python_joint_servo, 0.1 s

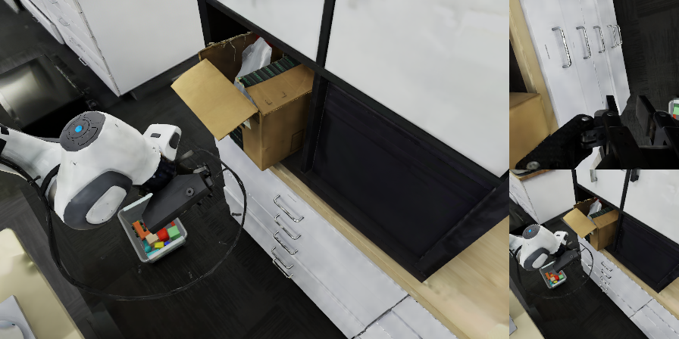R joints 2 4 -12 -150 -16 178 -68, 529 -73 132, 40 -9 -91, -87 27 -41, 26. Camera 357 -456 815, 37 43 -82, 73 -68 -3
arm.servo_j([0.042, 0.069, -0.213, -2.617, -0.271, 3.112, -1.181])
arm.gripper.move(0.026)

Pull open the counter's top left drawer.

arm.servo_j([-0.085, 0.279, -0.102, -2.503, -0.230, 3.256, -1.357])
arm.gripper.move(0.027)
